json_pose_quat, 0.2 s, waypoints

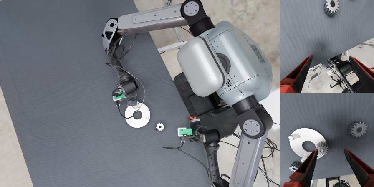R 347 -112 68, 0 0 -100, -30 -95 0, 62. L 146 148 75, 7 -35 -93, -34 -89 31, 90. Camera 449 189 1406, -11 -22 -97, -91 42 1
{"right": {"position": [0.347, -0.112, 0.068], "rotation": [0.000, -0.988, 0.152, 0.001], "gripper": 0.062}, "left": {"position": [0.146, 0.148, 0.075], "rotation": [0.169, 0.969, -0.166, 0.063], "gripper": 0.090}}

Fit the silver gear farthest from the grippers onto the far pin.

{"right": {"position": [0.353, -0.130, 0.070], "rotation": [-0.001, -0.985, 0.174, -0.002]}}
